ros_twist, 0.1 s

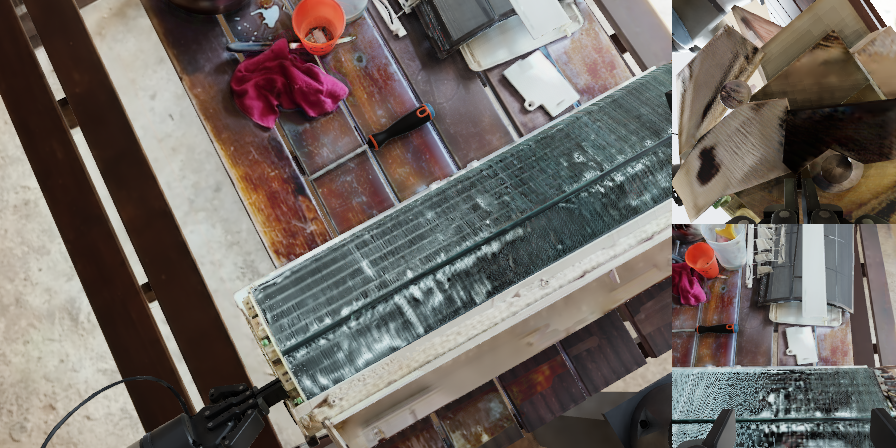R 374 -373 412, 46 -1 -89, -1 -100 1, 88. L 328 157 105, 3 -100 2, 62 0 -79, 6. Camera 293 88 1109, 18 -10 -98, -49 -87 0

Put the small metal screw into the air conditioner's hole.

right_twist: {linear: {x: 0.000, y: 0.000, z: 0.000}, angular: {x: 0.00, y: 0.00, z: 0.00}}
right_gripper: {position: 0.088}
left_twist: {linear: {x: -0.006, y: -0.002, z: -0.010}, angular: {x: 0.00, y: 0.00, z: 0.00}}
left_gripper: {position: 0.000}
